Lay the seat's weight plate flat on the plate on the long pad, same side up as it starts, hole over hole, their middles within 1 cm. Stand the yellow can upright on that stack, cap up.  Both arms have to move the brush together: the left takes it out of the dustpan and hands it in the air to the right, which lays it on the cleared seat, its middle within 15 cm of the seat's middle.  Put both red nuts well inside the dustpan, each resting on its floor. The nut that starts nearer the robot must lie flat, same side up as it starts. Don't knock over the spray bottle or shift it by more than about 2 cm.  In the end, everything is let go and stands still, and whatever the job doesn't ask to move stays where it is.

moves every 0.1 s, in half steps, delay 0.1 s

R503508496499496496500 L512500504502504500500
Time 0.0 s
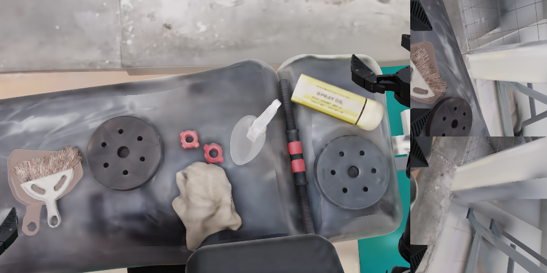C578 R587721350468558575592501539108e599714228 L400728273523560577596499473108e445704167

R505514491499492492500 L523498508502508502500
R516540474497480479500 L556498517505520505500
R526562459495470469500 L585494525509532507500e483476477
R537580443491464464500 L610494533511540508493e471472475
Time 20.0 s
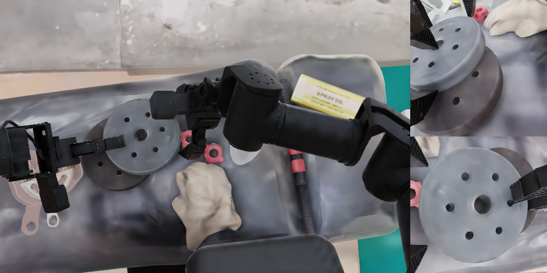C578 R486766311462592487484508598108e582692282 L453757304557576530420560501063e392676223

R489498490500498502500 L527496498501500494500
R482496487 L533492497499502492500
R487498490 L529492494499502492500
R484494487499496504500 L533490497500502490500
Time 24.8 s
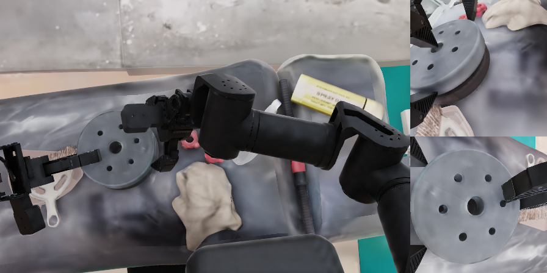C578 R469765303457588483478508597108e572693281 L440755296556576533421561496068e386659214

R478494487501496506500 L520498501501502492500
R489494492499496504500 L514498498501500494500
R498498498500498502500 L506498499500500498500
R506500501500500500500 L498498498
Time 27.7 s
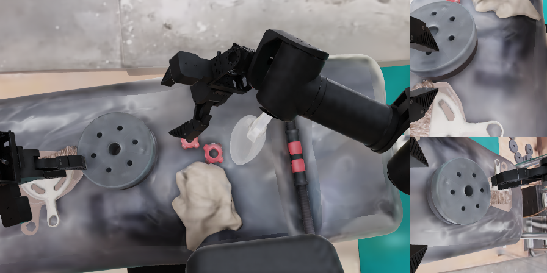C578 R482736321430569480484512598108e596688282 L430756288542591508412542479055e389669222

R567428581482526540500 L463502462473500520500
R572438575480530541500 L457492451470502524494
R576446572476536541500e541532445 L454488441470504526495
R580462559472540536500e534538436 L454490441474504524494
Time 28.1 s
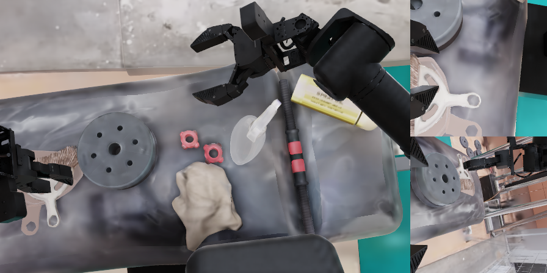C578 R493723334412546487497522598108e606691275 L423755279528595490407524473050e390670226

R582468549470542536500 L454494441476504523500
R584484535465546531500 L472500459484504514500
R585492527462550527500 L483504479491502509500
R579504510462548523500 L493502493
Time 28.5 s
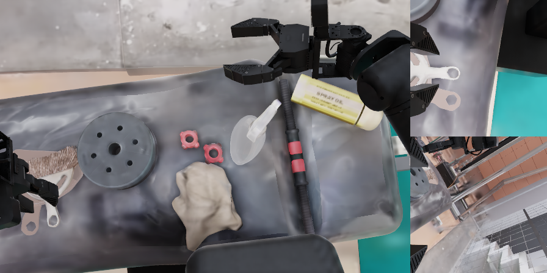C578 R509716344403522510519546587108e613697261 L415754269515596475404508473046e389668226

R577510501463544519500
R572518493461544516500
R570520492459544514500e488536403
R565524484459542514500e478534408
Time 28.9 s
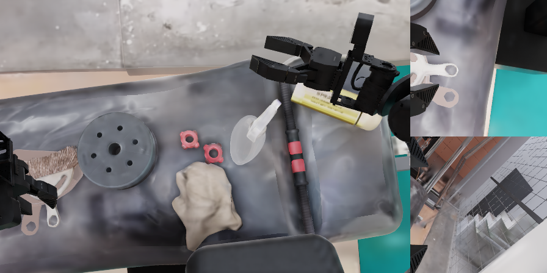C578 R526718345410517540539573556108e615704241 L415755268514596474404506473045e389668226

R565520486461540514500
R564528481460538512500
R564528481458538510500
R564530477456538512500
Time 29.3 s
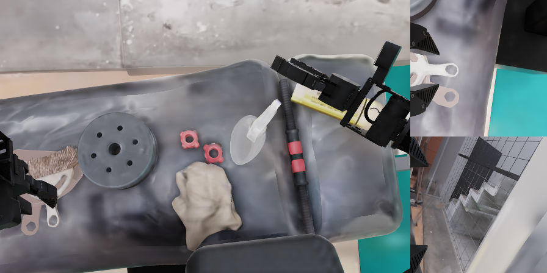C578 R537722342421523557543587524108e611708226 L414754268513596474404506473045e389668226

R568532478456540512500
R570536476454540511500
R567534474454538513500
R569534474453536515500
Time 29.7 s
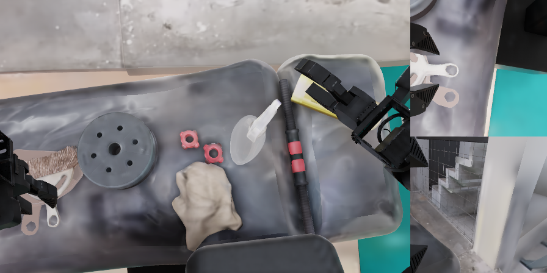C578 R553730337438541567535591476108e606710213 L415754268513596474404506473045e389668226

R569536474451536517500e499492464
R573538475449538519500e508490471
R573542471447538518500
R575544473447536518500
